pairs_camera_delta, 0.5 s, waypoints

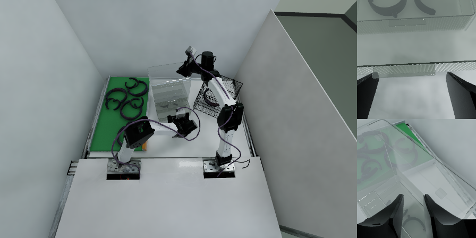R 5 -309 874, -89 -32 33, 45 -78 44, 24. L -12 -4 998, -22 -64 74, 98 -17 14, 89. Camera 964, 4 -47 -88

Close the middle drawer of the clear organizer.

R: position x=+1 y=+21 z=+22 rotation rx=-2.4 ry=+0.6 rz=-0.3 grip=-1 | L: position x=-33 y=-91 z=+31 rotation rx=+3.1 ry=-1.6 rz=-1.4 grip=+1
